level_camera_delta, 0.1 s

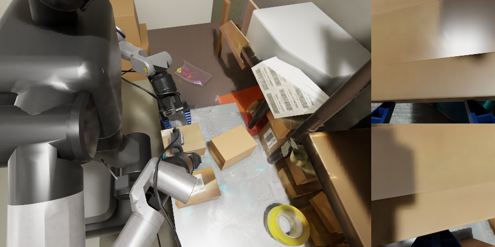R 6 685 268, 16 82 55, 97 -23 6, 0. L -20 685 399, 34 73 -60, -94 25 -24, 69. Camera 807, 0 85 52, 100 0 0

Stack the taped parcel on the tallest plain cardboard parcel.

R521450508503497497500 L520450494498499497499
